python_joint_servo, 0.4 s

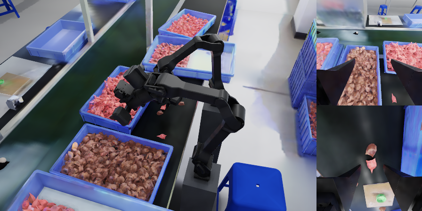R joints 26 100 63 -52 1 -49, 269 -102 35, 2 -2 -100, 97 -25 2, 54. L joints 0 70 74 -44 0 -1, 355 232 283, 76 0 -65, 1 -100 1, 86. Camera -9 869 968, 22 -70 -68, -96 -29 -1
right.servo_j([0.460, 1.745, 1.097, -0.914, 0.025, -0.851])
right.gripper.move(0.054)
left.servo_j([0.007, 1.230, 1.295, -0.768, 0.002, -0.012])
left.gripper.move(0.086)

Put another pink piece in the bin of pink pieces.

right.servo_j([0.462, 1.755, 1.081, -0.891, 0.028, -0.849])
